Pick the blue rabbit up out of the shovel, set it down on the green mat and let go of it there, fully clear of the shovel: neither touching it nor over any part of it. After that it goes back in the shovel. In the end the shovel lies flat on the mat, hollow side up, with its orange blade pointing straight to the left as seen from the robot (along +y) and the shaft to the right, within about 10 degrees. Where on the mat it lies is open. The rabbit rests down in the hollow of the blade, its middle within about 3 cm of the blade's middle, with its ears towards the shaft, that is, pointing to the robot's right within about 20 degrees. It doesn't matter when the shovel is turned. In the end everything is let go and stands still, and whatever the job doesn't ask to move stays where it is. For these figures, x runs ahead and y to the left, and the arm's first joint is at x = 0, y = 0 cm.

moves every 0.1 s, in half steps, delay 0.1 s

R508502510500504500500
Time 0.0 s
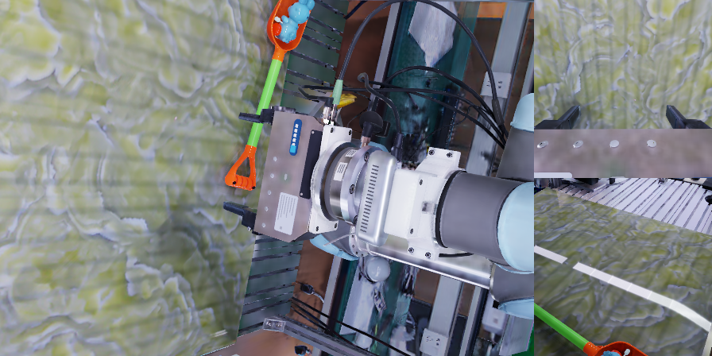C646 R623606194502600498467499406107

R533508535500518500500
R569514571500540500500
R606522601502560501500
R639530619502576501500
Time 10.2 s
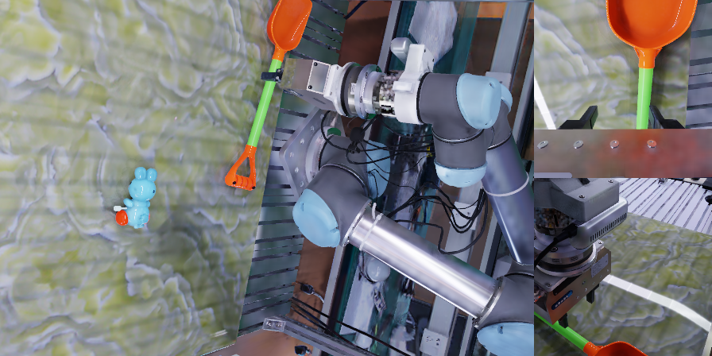C646 R697644203499600499411499547064

R512502499
hold
hold
hold
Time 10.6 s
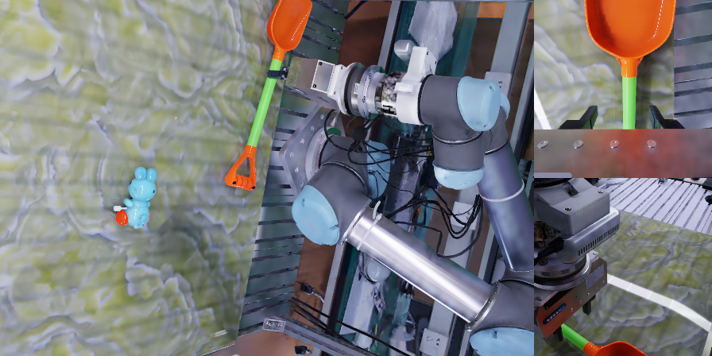C646 R701645203500600500412500547064

hold
R506508501500500500492
R514516504500500500492
R514514504500500500495
R509516504500500500491
R505518502500500500491
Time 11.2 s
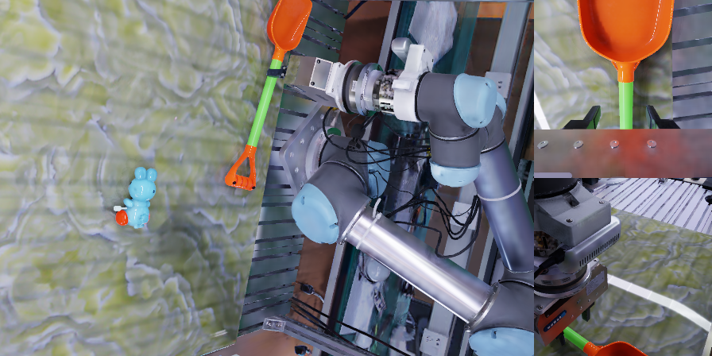C646 R703647203500600500412500547054

R505520502500500500495
R504518502500500500491
R502518501500500500491
R503520499500500500495
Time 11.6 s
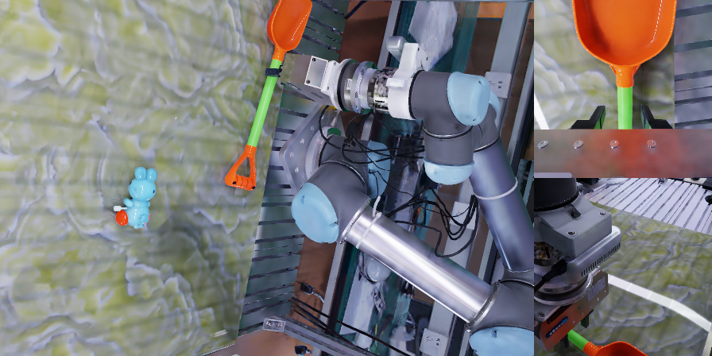C646 R704650204500600500412500547042

R503516499
R502514501
R500512500
R500510500
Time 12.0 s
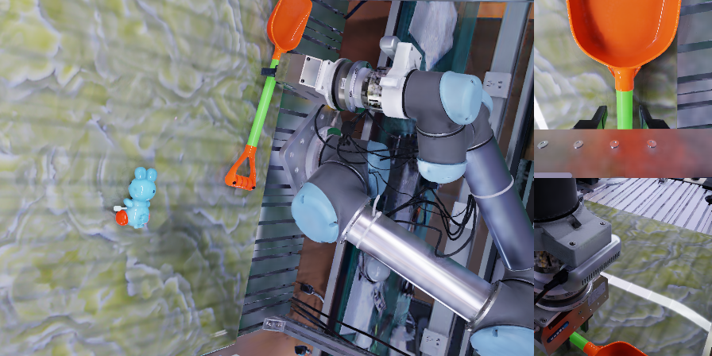C646 R704652204500600500412500547039

R501504498500500500461
R501500498500500500461
R501498498500500500476
R501498498498500499482
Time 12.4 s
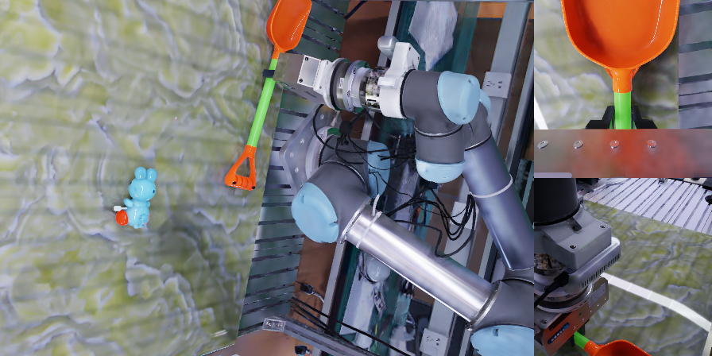C646 R704653203500600500412500547019

R500486500500500500482
R500474500500500500482
R500468500
R500480500
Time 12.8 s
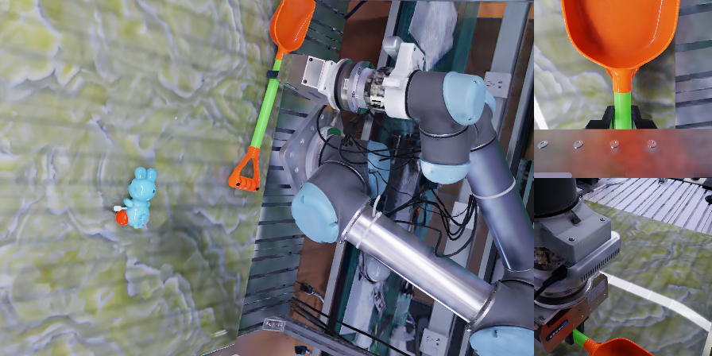C646 R704650203500600500412500547019

R499492502
hold
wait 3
R490500498500516500490
R480500495500532500490
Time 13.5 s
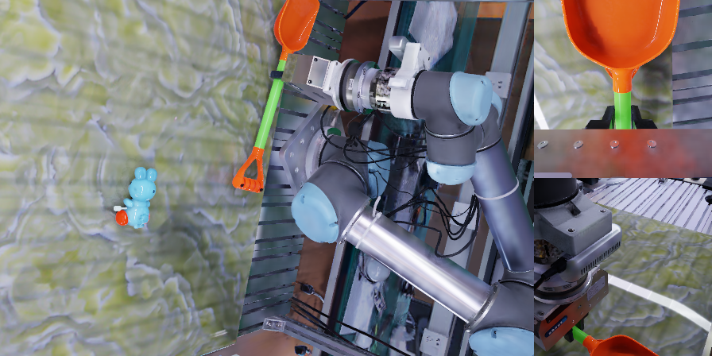C646 R704648203500600500412500548019

R473500492500544500490
R472500494500546500490
R472500494500546500490
R472500494500546500490
